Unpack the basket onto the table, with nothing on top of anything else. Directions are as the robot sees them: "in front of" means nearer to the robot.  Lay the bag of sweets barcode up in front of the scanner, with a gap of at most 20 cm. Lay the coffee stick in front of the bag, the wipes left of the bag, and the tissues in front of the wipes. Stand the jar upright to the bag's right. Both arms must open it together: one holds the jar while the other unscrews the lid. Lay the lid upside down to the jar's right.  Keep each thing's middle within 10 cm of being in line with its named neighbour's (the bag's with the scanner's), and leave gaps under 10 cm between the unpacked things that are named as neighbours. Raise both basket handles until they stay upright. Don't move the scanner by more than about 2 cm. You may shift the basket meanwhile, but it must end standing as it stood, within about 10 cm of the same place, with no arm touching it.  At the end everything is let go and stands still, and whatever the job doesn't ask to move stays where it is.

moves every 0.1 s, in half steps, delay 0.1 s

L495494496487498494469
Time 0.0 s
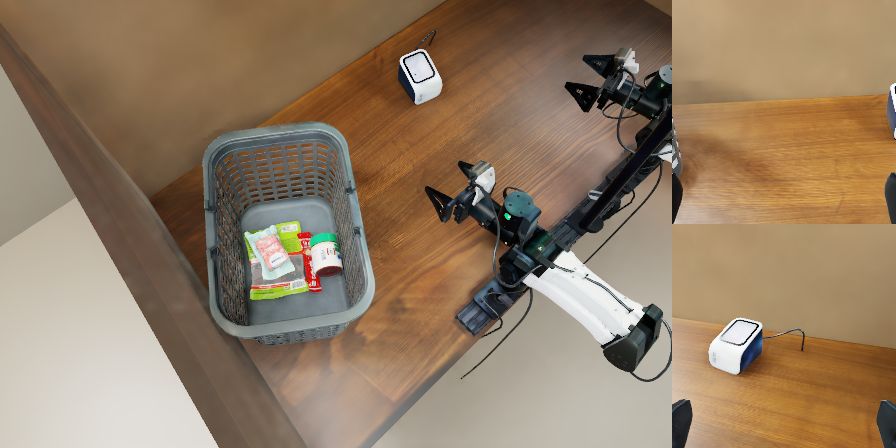C563 R646748485419500558558494581101 L558749409434506575575506566101

L490488494475496489469
L473460488457496482485
L459430484447494482500
L440420484439500480500
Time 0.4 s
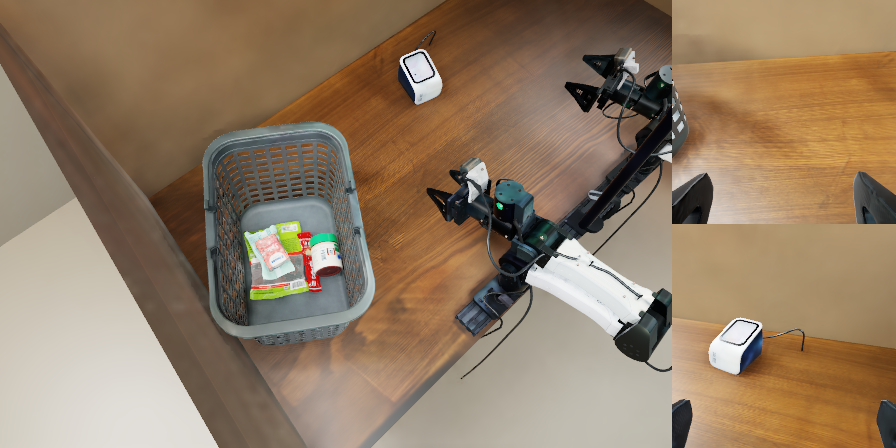C563 R646748485419500558558494581101 L556752407434532569574509567070

L431420486437506481500
L409410471438516490500
L397402458440526500500
L395380448453542515500
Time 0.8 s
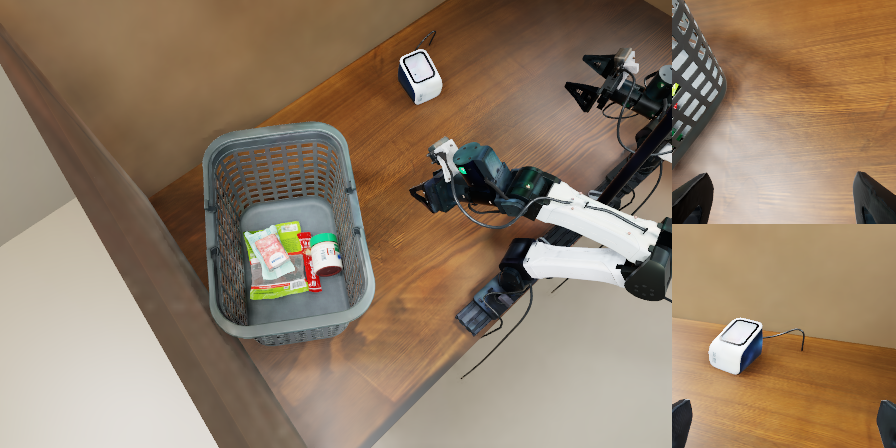C563 R646748485419500558558494581101 L543744401445569546575518563070

L402370449464554524500
L403364450481564526500
L401370456493570520500
L394414453508570512500
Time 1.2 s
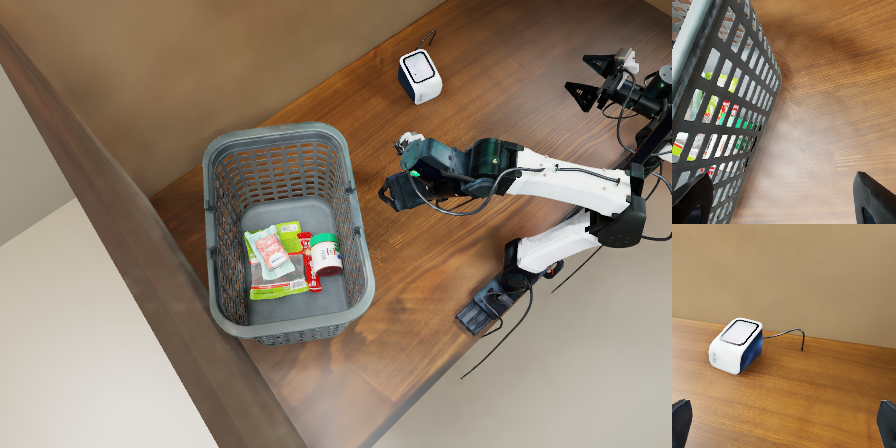C563 R646748485419500558558494581101 L526728388454580540585527545070

L391448450520566507500
L427510472520550488500
L457548498514536478500
L486550514506524477500
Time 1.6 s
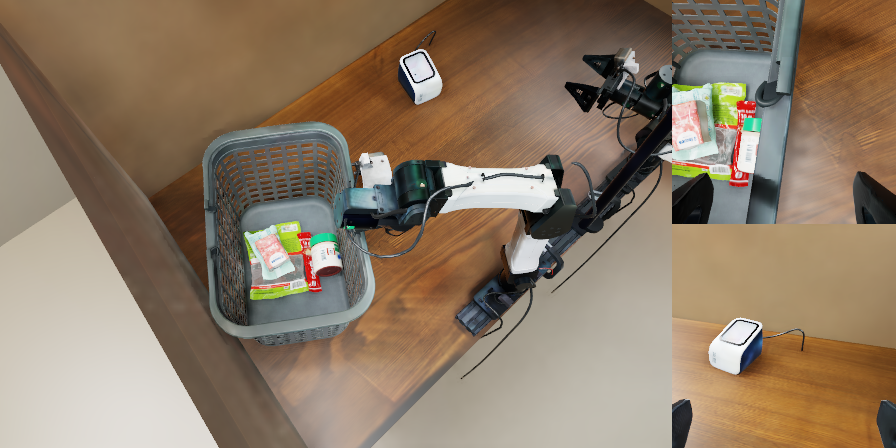C563 R646748485419500558558494581101 L511728377476582552596512525070

L490536512504514480500
L493510512504508493500
L491496511503506503500
L492486509502504507500
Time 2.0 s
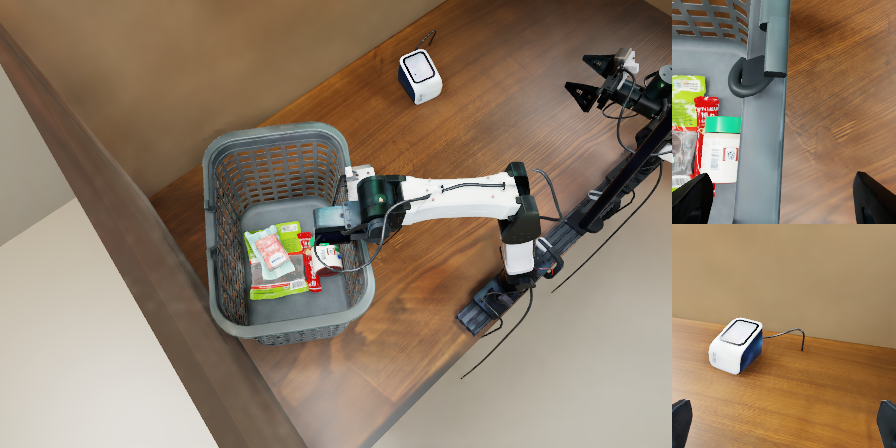C563 R646748485419500558558494581101 L511736378492583555598497519070

L492486509502504507500
L494486508502504507500
L494486508503504505500
L495488506503502505500
L496494507
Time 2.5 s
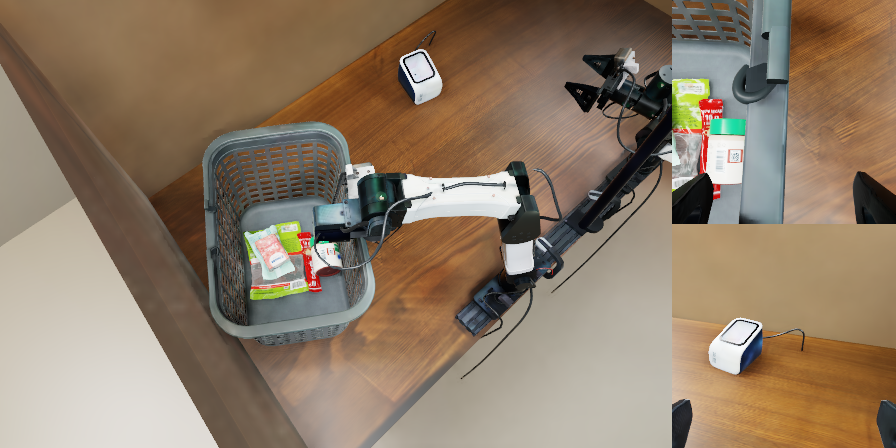C563 R646748485419500558558494581101 L510735378491583554598499518070

L498498506
L500498506
hold
hold
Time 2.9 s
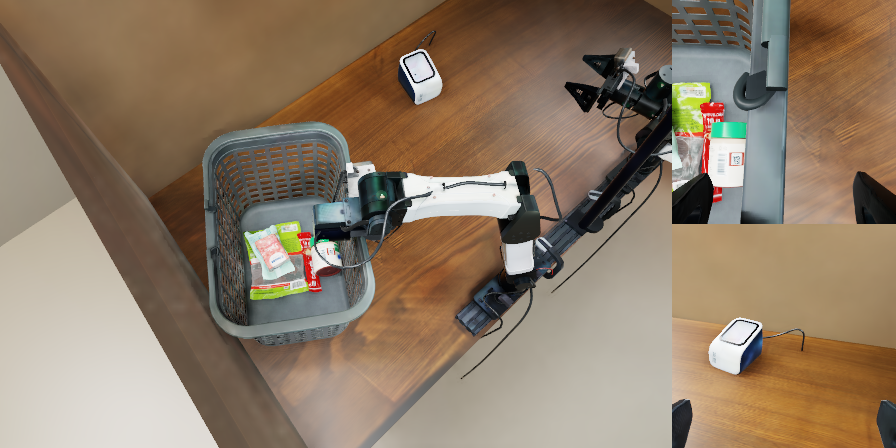C563 R646748485419500558558494581101 L510734379490583555598500518070

hold
hold
hold
L500500500498500499460
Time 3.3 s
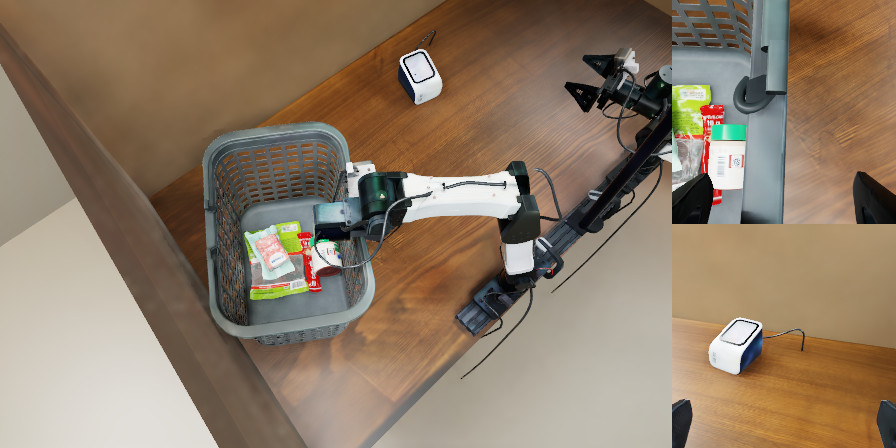C563 R646748485419500558558494581101 L510734379490582556598499518070

L501500498498500499460
L498500499500500500460
L501502498498500499469
L504502498500498497478
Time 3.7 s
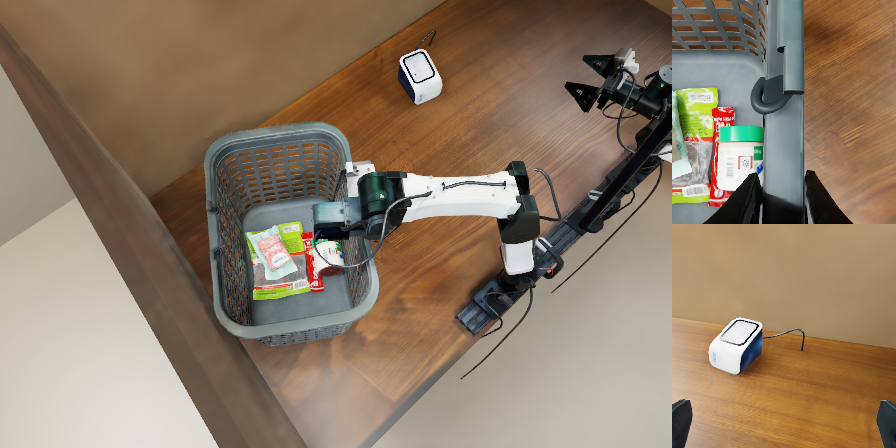C563 R646748485419500558558494581101 L509734379489582556599502516022

L504502498501494493479
L504502498501494493479
L508502506501490493490
L511502515501486493490
L518502525501482493490
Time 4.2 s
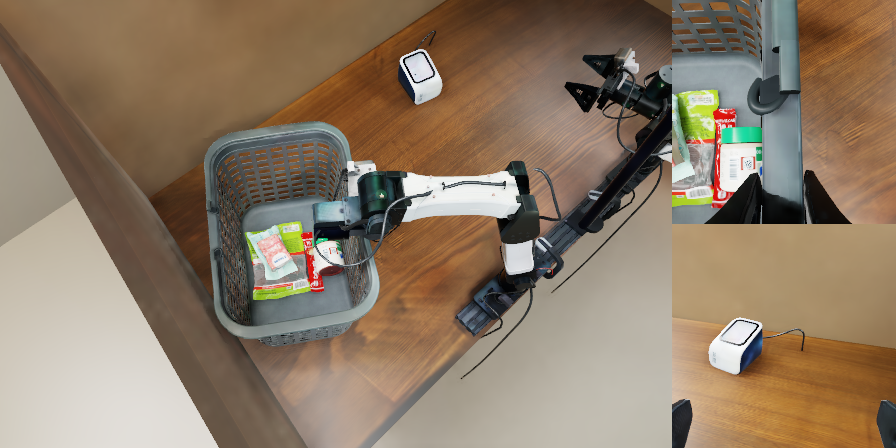C563 R646748485419500558558494581101 L509734380489582556599503515021

L524502531501480493490
L530502536501480493490
L532502537502480491490
L533502538502480491490
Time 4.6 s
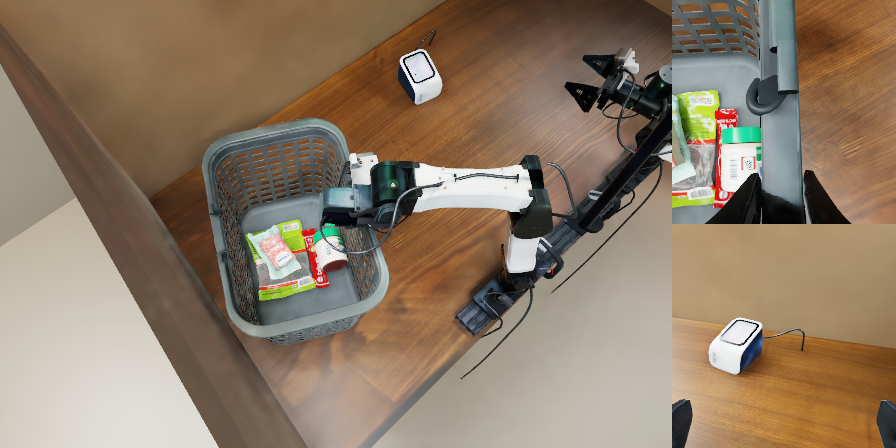C563 R646748485419500558558494581101 L511734384484583554597504522021

L535502540502482491490
L534502537502482491490
L534502534502484491490
L529502524502488491490
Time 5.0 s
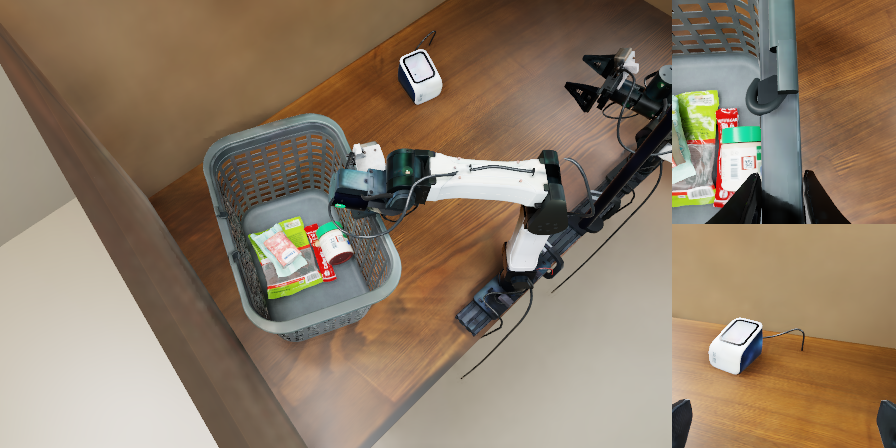C563 R646748485419500558558494581101 L513734389480583553595504531021

L527502515502494491490
L522502508502496494490
L523502506502498494490
L523504506502498494490
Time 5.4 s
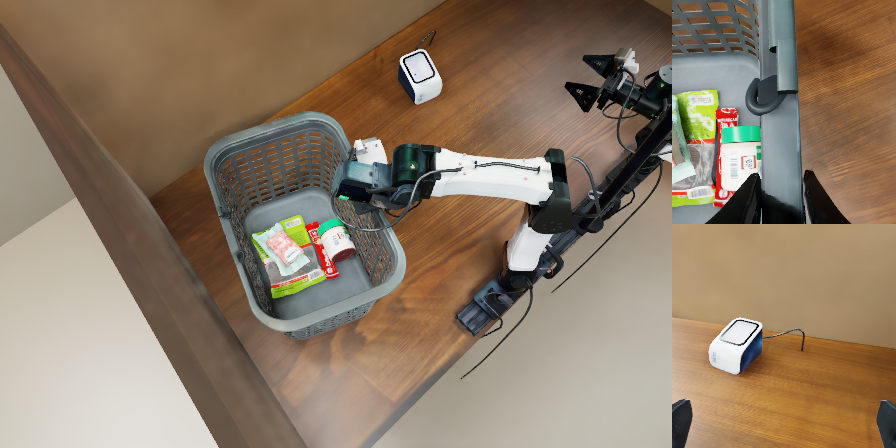C563 R646749485419500558558494581101 L514734391479583552594504533021

L522502505502498494490
L519502505502498494490
L512502505502498494490
L509502505502498494490
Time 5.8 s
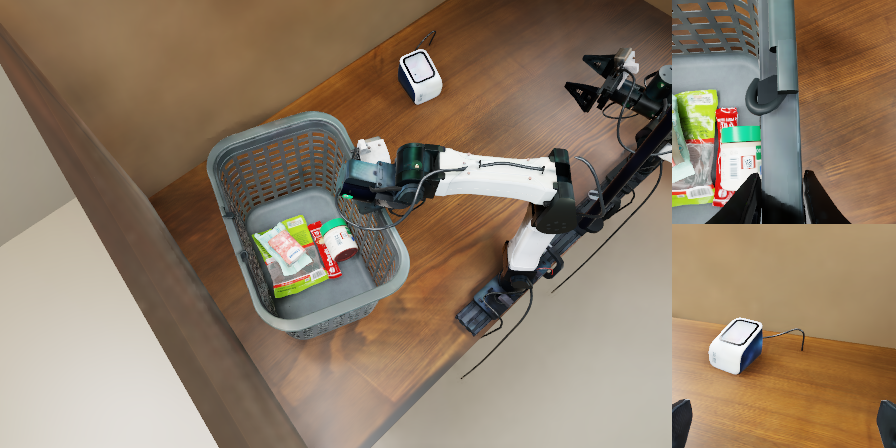C563 R646749485419501558558494581101 L515734391479583552594503534021

L507502504
L506502502
L506502502
L504504501
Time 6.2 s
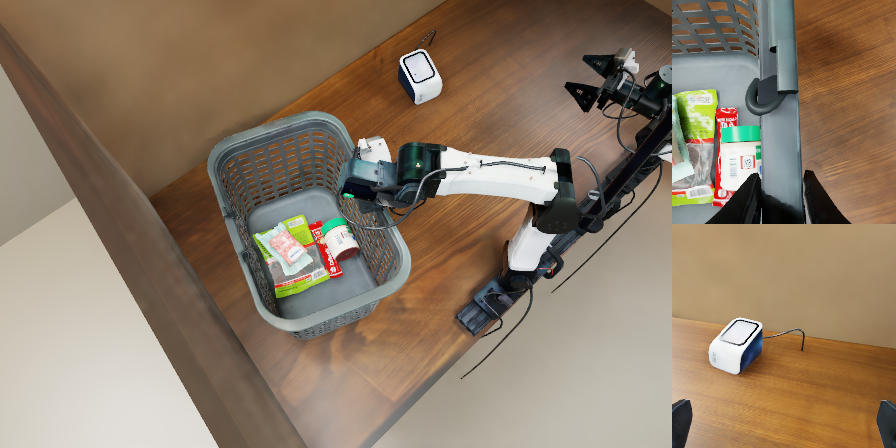C563 R646749485419501558558494581101 L516733392479583552594503534021

L504504501
L503504503
L503504503
L502504501
L502504501
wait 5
L502502501501500498540
L502502501501500498540
L487470500499502510540
L468436494494508526526
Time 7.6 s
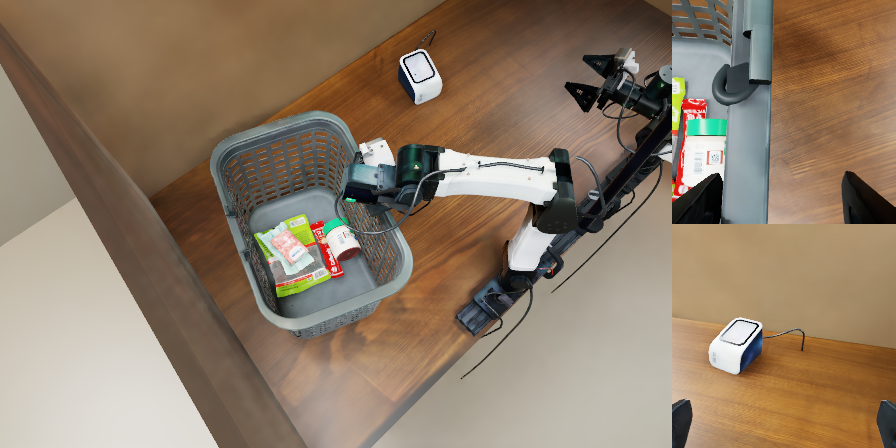C563 R646749485419501558558494581101 L521735393487583555592489538062

L440398484493504539519
L410374477492498553506
L371406457488484552500
L349448441481472541500
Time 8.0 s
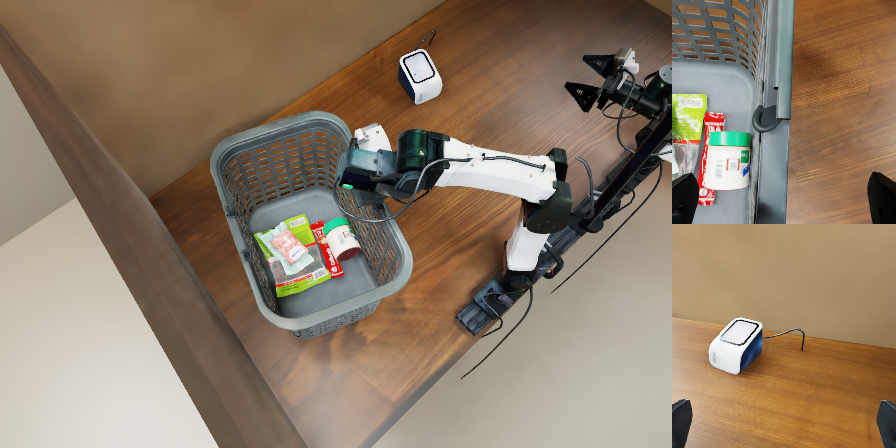C563 R646749485419501558558494581101 L515722393480580556591493541084

L336500422475464526500
L335530414470460517500
L355560415467464509500
L373576417465468502500
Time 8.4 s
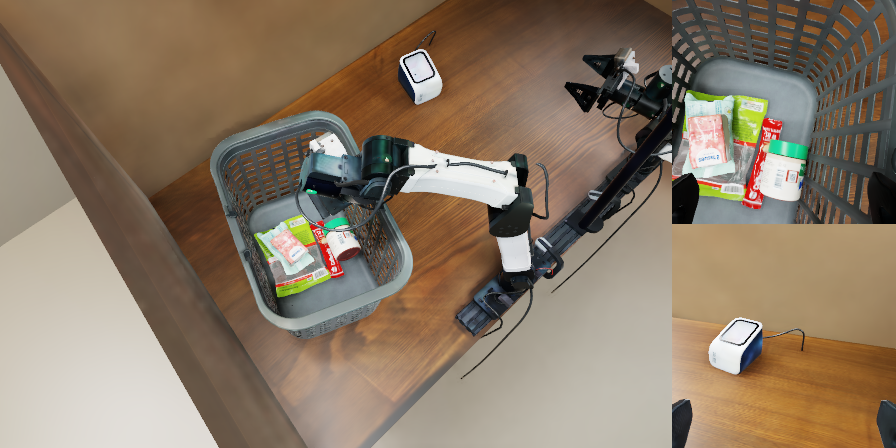C563 R646749485419501558558494581101 L494726387471583548581494558084

L410572433467480499500
L437562442470490498500
L457522451474498509500
L459492458478504520500
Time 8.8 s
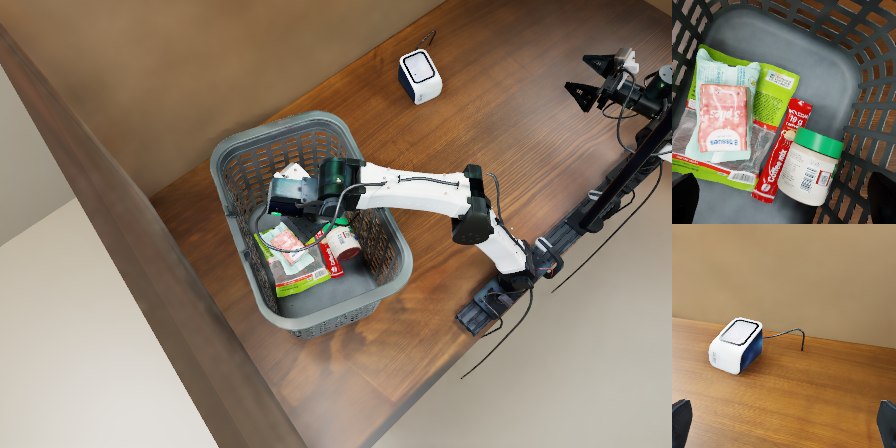C563 R646749485419501558558494581101 L485743382480590539571486569084

L462474461478506526500
L463472464480508527500
L466478463478508526500
L466478463479508525500
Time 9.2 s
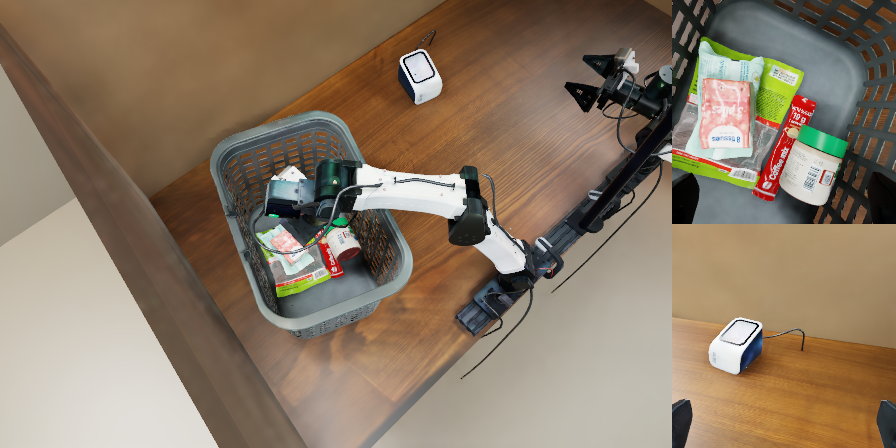C563 R646749485419501558558494581101 L484743382480590538570486570084

L469480469481510523500
L478488476486510517500
L487500487489508509500
L495504493493506505500
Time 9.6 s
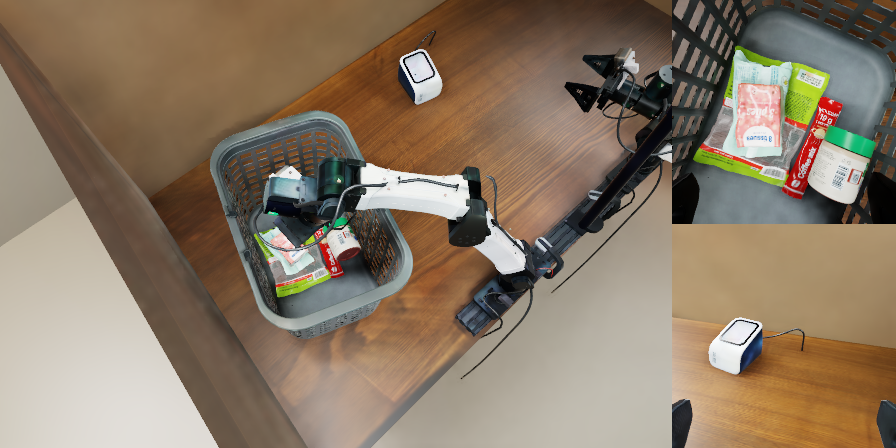C563 R646749485419501558558494581101 L481740378472591532572498569084

hold
L502504501
L503504503
L505504504
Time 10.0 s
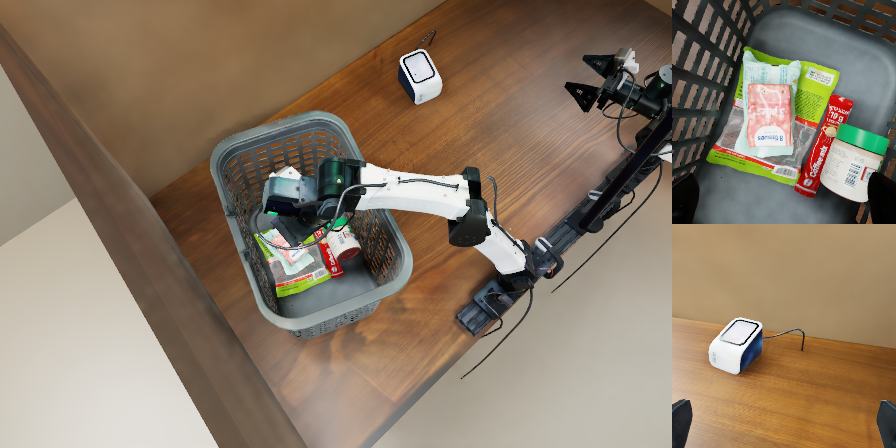C563 R646749485419501558558494581101 L480740377471591530574501567084

L503504503
L503502503
L503498503
L503498503
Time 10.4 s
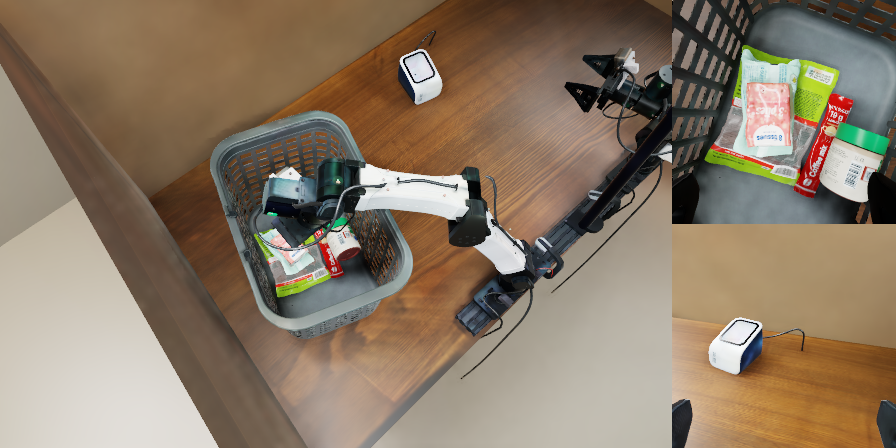C563 R646749485419501558558494581101 L480741377472591530574501567084

L503498503
L503496503
L500496503
L500496503
L492524506494500498495
L487554510487498494495
L484570507481498492500
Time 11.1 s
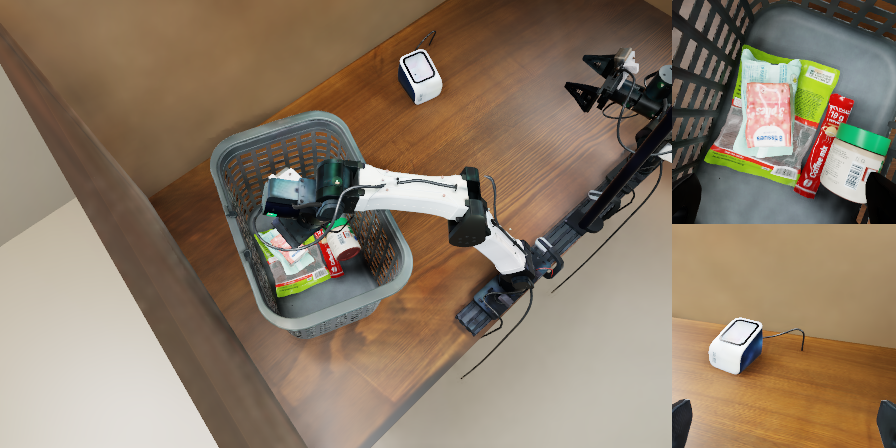C563 R646749485419501558558494581101 L479743377471591530574501568081

L484584510475498487500
L478594508472496487500
L475604505470496486500
L482584500473496488500
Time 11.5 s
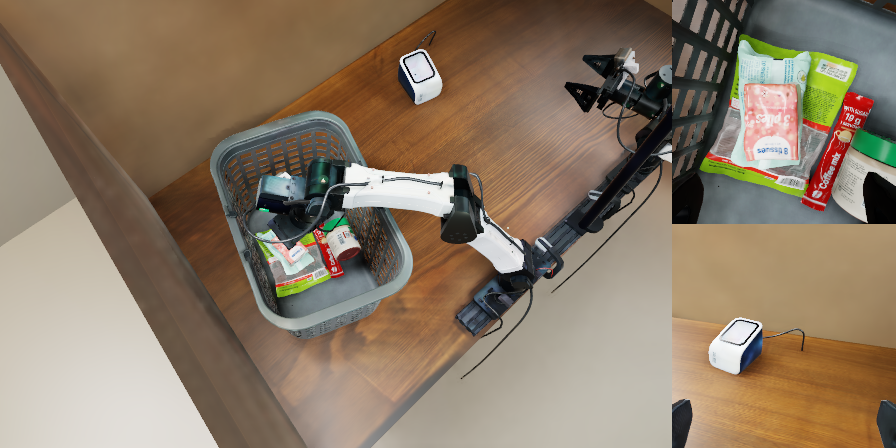C563 R646749485419501558558494581101 L477753380475595521574505567080

L484578497478496489500
L481568497481496495500
L483566499484496497500
L489564501485498496500
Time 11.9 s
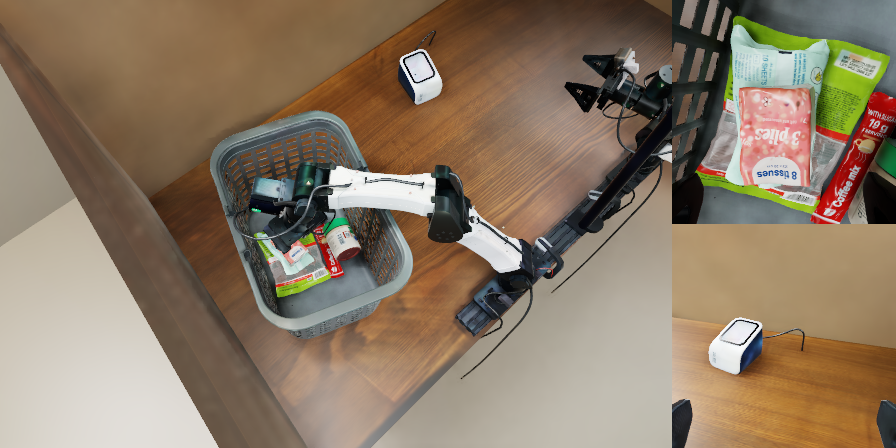C563 R646749485419501558558494581101 L474764380479597512573508567080

L496560502488498493500
L497552500490500494500
L497548500491500495500
L498542499494500495500
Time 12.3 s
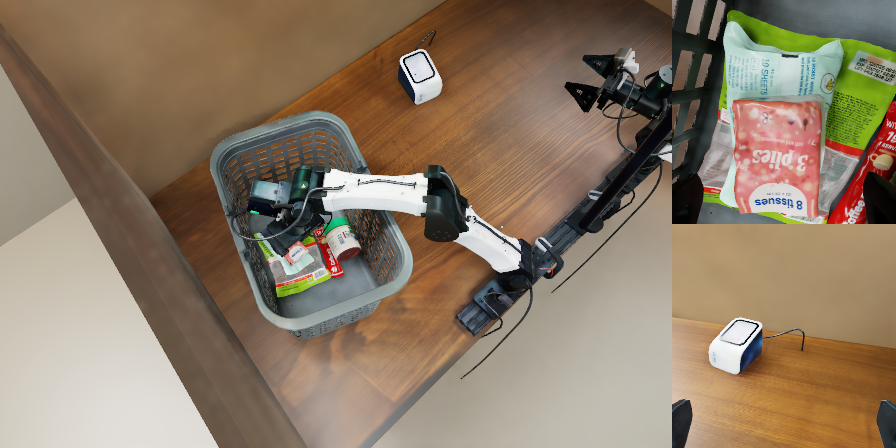C563 R646749485419501558558494581101 L472770381479598508573510567080

L500542500494500495500
L499542502494500495500
L500542503494500495500
L500538503494500495500
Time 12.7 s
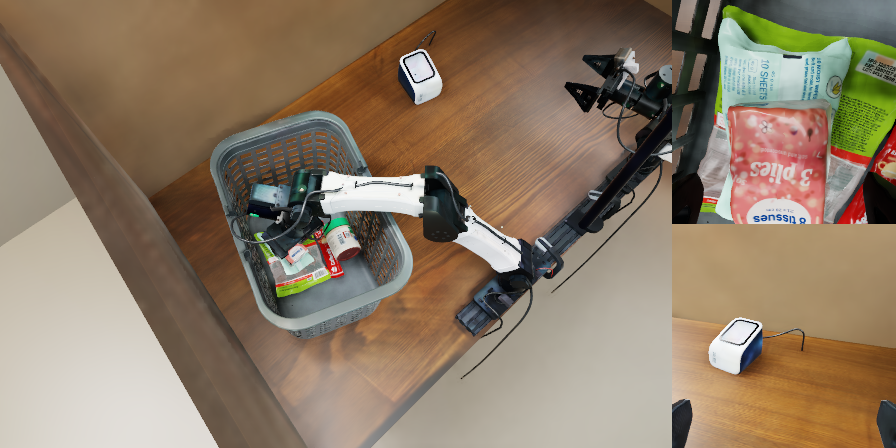C563 R646749485419501558558494581101 L472773381480598508573510567080

L502532501494500495500
L502528501495500496500
L502524501495500496500
L503522500495500496500
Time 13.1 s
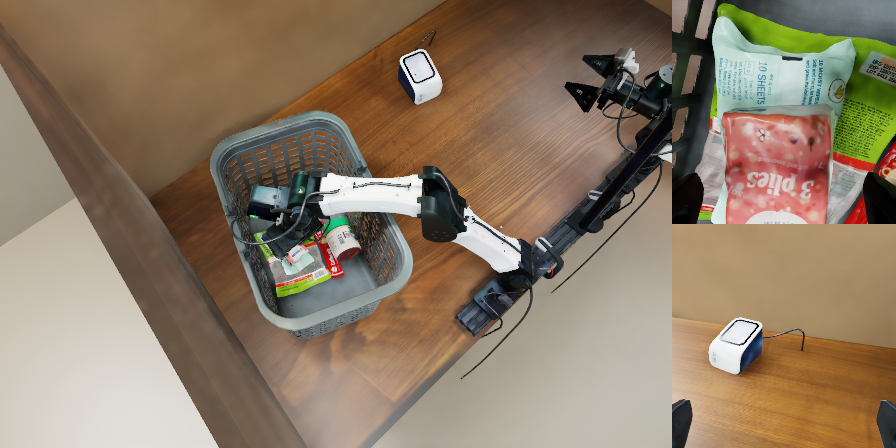C563 R646749485419501558558494581101 L472775381480598508573510567080

L502520501495500496500
L502520501495500496500
L502518501
L500512500
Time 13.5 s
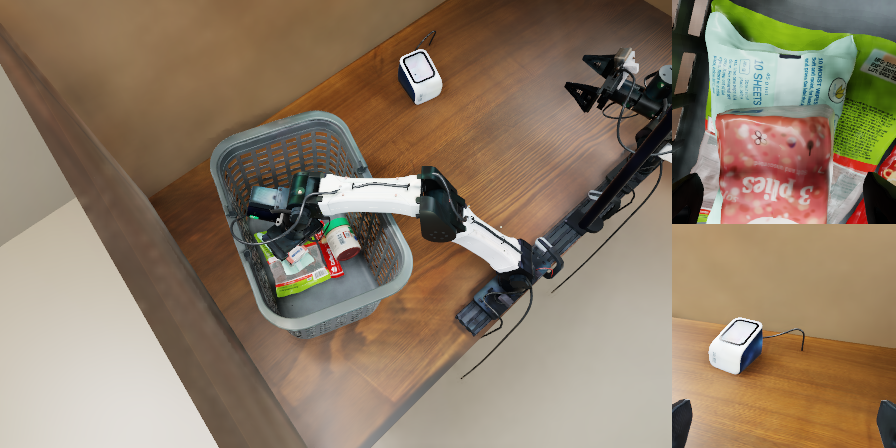C563 R646749485419501558558494581101 L472777381481598507573510567080

L500504500
hold
hold
hold
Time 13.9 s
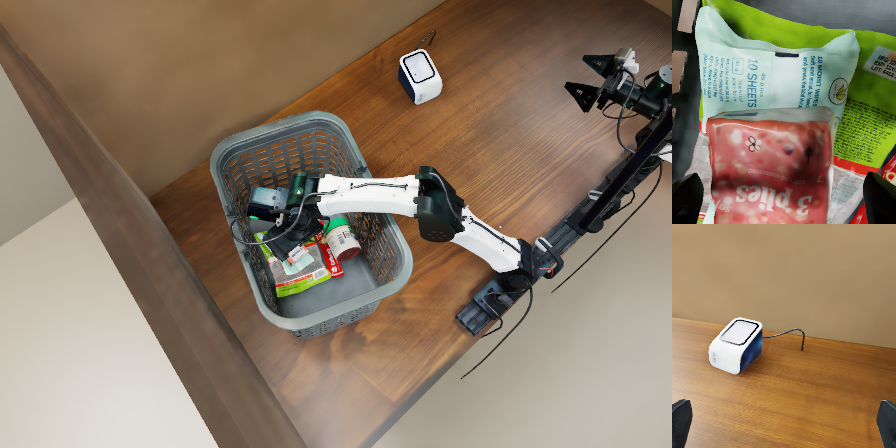C563 R646749485419501558558494581101 L472778381482598505573510567080

L500500500500500500495
L500500500500500500495
L500498500500500500494
L500500500500500500494
L499498502500500500494
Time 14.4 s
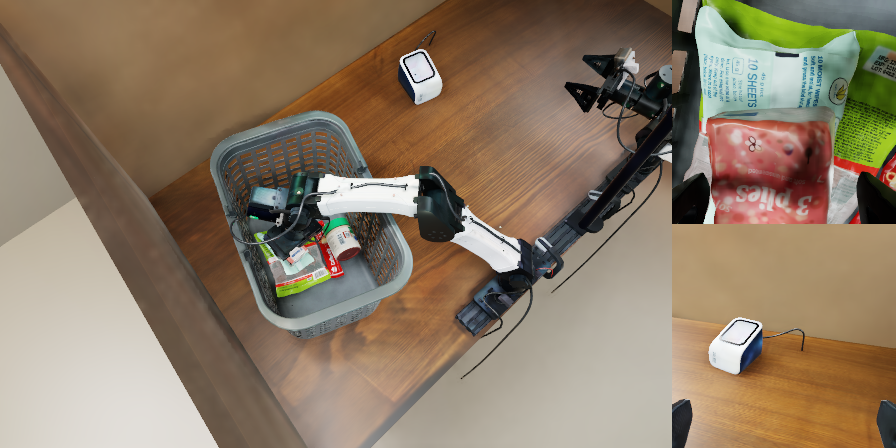C563 R646749485419501558558494581101 L472778381482598505573510567072

L500500500500500500494
L499498502500500500494
L498498499500500500494
L498498499500500500494
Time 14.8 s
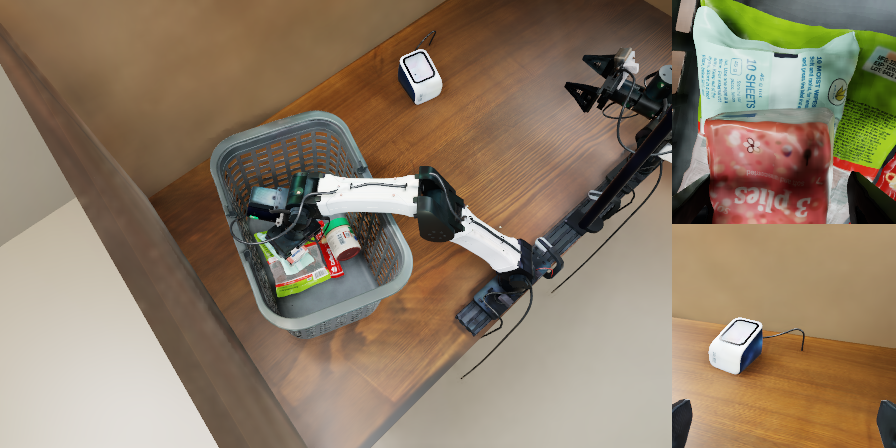C563 R646749485419501558558494581101 L472778381482598505573510567063

L497496500500500503494
L497494500500500503494
L498494499502500501494
L500494500502500501494
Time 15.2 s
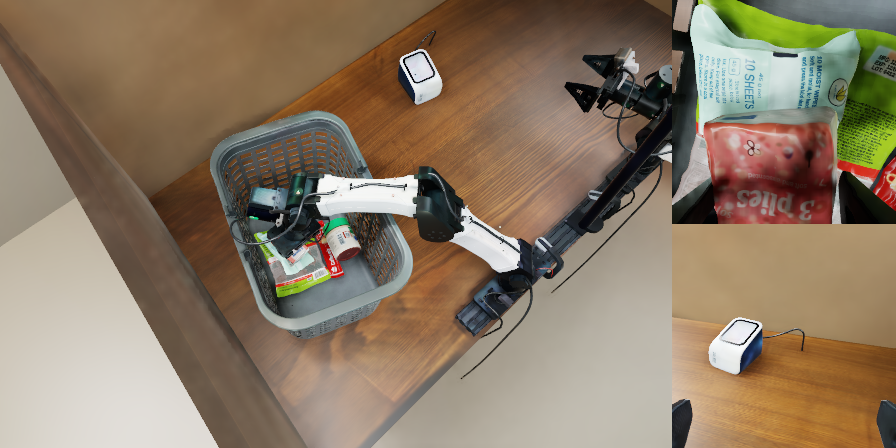C563 R646749485419501558558494581101 L472779381482598505573510567055

L497494500500500503494
L498494499500500503494
L500496500500500500495
L501496498500500500495
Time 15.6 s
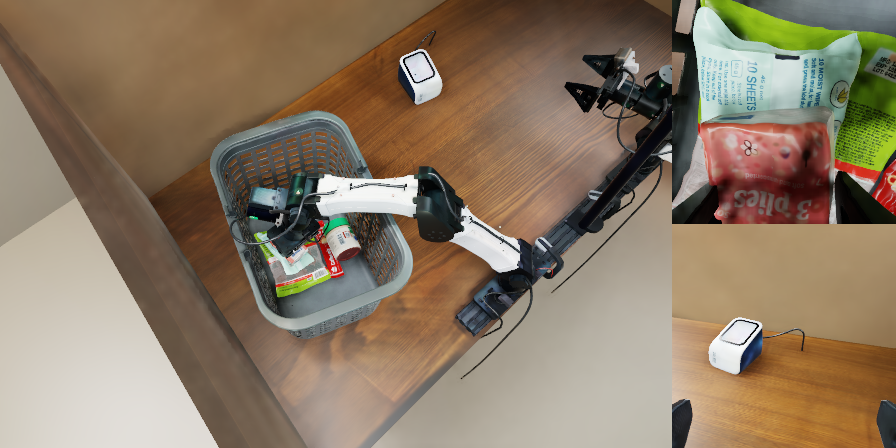C563 R646749485419501558558494581101 L472779381482598505573510567052

L500476500500500503507
L500456500500500506500
L500426500501500511500
L493398499501500517500
